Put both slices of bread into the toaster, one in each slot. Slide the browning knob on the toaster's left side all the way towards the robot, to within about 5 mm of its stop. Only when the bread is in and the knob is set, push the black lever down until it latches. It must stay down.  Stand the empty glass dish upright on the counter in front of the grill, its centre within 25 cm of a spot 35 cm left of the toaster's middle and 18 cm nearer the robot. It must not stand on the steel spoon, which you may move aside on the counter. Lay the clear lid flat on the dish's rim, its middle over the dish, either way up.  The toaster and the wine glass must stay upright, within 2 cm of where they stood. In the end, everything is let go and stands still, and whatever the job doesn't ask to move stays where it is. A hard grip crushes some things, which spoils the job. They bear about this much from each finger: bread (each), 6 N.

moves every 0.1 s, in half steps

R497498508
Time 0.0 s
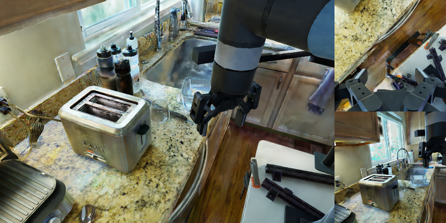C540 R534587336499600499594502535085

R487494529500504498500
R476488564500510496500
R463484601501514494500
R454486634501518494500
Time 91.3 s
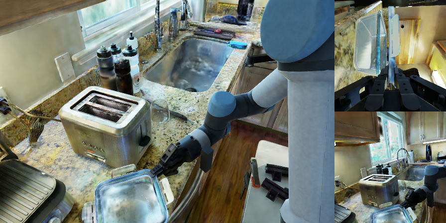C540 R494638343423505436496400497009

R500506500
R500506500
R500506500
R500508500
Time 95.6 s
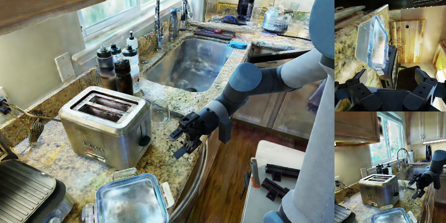C540 R507623354425521438484402487085

hold
hold
hold
hold
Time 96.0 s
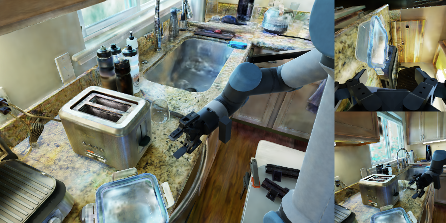C540 R507623354425521438484402487085

hold
hold
hold
hold
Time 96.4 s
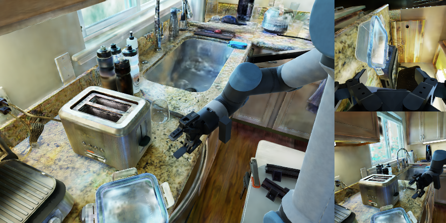C540 R507623354425521438484402486085

done
